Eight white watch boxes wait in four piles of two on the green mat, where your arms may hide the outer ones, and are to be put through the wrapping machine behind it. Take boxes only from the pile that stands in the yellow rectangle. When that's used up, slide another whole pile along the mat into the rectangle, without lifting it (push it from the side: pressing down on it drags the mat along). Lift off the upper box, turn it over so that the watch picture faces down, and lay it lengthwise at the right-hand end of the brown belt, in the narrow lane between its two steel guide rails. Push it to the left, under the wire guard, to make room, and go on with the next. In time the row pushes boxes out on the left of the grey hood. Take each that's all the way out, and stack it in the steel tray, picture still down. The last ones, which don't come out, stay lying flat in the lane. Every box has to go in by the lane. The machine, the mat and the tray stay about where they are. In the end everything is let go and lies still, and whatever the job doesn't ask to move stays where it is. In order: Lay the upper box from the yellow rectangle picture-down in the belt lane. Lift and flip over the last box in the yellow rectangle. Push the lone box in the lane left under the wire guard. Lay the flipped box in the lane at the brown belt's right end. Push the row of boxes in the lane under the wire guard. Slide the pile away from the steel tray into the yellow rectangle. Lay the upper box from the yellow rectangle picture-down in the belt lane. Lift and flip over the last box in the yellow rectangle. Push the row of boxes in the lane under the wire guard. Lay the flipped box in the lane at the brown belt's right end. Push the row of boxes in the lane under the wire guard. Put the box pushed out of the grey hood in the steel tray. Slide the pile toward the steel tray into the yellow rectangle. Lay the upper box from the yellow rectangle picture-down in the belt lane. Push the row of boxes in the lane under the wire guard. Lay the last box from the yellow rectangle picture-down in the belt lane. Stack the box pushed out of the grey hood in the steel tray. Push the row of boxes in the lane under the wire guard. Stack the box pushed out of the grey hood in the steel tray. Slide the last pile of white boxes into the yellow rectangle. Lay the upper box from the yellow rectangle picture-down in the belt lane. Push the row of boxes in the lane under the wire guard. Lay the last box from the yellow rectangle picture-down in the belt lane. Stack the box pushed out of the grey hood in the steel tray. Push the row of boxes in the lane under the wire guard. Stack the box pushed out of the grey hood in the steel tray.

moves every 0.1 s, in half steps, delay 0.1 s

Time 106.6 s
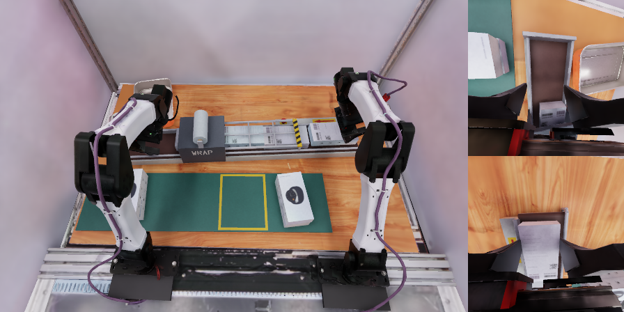C560 R598701395549587503504501400079 L420695379442580514495479598086

R505508491496500501507
R510512490490496516506
R515516490487490531500
R535516490488490546500
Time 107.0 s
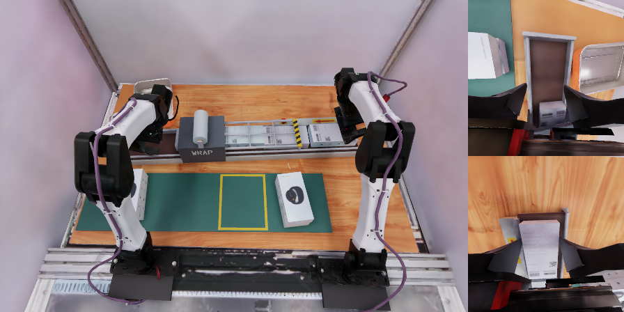C560 R598701395547588503505501400085 L420695379442580514495479598086

R551520484486492555500
R557530482486494555500
R554536487486494553500
R528564490485492543500
